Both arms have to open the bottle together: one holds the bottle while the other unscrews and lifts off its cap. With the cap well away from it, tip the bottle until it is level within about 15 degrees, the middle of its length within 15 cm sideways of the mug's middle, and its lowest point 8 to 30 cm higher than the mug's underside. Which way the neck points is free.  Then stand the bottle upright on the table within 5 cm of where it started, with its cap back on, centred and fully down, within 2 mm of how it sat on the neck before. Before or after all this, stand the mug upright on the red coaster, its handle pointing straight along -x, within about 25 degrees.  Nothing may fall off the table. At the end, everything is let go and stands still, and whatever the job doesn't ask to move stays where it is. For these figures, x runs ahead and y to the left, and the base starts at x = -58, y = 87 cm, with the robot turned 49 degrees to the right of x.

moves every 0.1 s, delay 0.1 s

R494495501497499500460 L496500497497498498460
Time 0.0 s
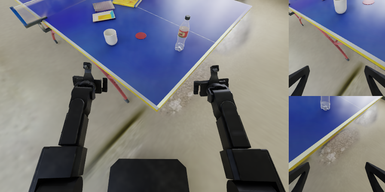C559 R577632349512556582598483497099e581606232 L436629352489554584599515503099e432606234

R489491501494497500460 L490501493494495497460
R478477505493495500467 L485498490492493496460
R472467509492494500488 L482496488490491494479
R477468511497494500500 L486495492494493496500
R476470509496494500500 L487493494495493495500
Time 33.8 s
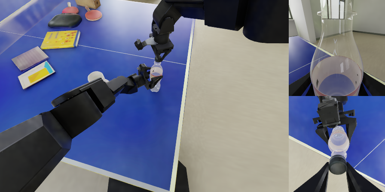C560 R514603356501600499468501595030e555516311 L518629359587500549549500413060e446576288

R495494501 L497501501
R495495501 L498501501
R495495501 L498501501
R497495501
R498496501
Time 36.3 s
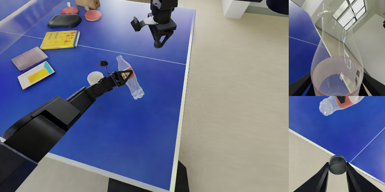C560 R512583356499600500465499594030e558503310 L478621354581498558539428443060e417583269

L467496489486499490490e483505476
L469494489487499489490e483505476
L469492490487498487490
L470494489487500490490
L470493490488499491490
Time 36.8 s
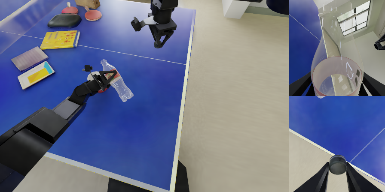C560 R512583356499600500465499594030e558503310 L461622351579499562523408469060e409585260

L474492491490500492490
L482492492493501493490
L487493494495500494490e497507482
L489494494495500495490e501510480
L490493496497498494490
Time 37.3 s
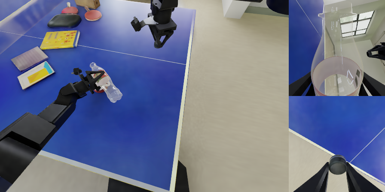C560 R512583356499600500465499594030e558503310 L447621348578502563513402488060e403584253

L500492496498500495490
L502492497498501496490
L499493496499501497490e507511487
L497494496499501497490e509513486
L497491499499498493490
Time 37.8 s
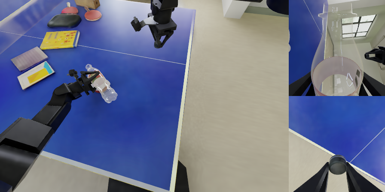C560 R512583356499600500465499594030e558503310 L442621347577503563509400495060e402586248

L506495497499501496490
L507494498
L506495498e507507494
L506495498e507507494
L508495499
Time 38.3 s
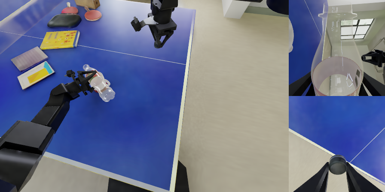C560 R512583356499600500465499594030e558503310 L441620347577503564505400498060e404588246

L509496497
L507498497
L505499498
L503500499
hold
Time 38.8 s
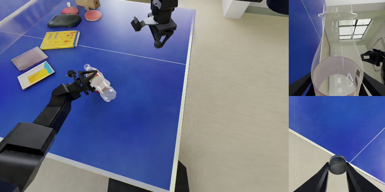C560 R512583356499600500465499594030e558503310 L443619346577500564503400496060e405589245

hold
hold
L505500502503500503490
L511500503506500505490
L522500505510501506490
L529503506513502508490e520508512
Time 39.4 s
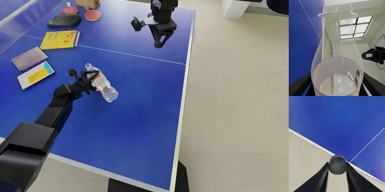C560 R512583356499600500465499594030e558503310 L446619346577500563510401489060e407590246

L533504509514502509490e522507517
L530502513514500508490
L526501513513501509490
L526502512513501510490
L530503511513501510490
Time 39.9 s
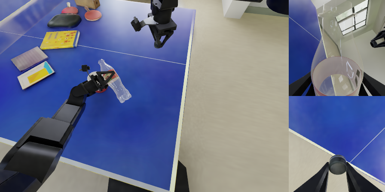C560 R512583356499600500465499594030e558503310 L462619349580497560526412461060e415592252

L531503510513501509490
L530502511514502509490
L529502511513502510490
L528501512513501509490
L529499510514501509490
